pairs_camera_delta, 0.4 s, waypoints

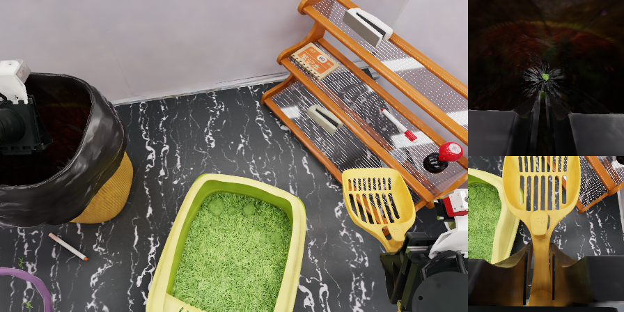R 232 143 424, -1 -38 92, 100 -1 0, 24. L -375 -37 595, 1 -24 97, 100 -4 -2, 9. Camera 743, -1 -45 -89

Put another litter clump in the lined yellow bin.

R: position x=+0 y=+0 z=-1 rotation rx=+0.0 ry=+0.0 rz=-0.1 grip=-24 | L: position x=-1 y=-10 z=-8 rotation rx=+2.5 ry=-0.6 rz=+0.7 grip=-9
